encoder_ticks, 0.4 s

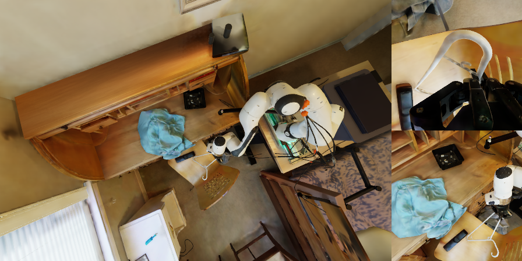R joints -55 61 43 -114 -38 153 4, 572 -4 -70, 5 38 -93, -10 92 37, 7. Camera 720 -140 1063, -6 -14 -99, -93 37 0
1425,2744,2538,748,1611,3794,2093,7

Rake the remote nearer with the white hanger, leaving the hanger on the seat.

1400,2747,2543,747,1606,3790,2062,0
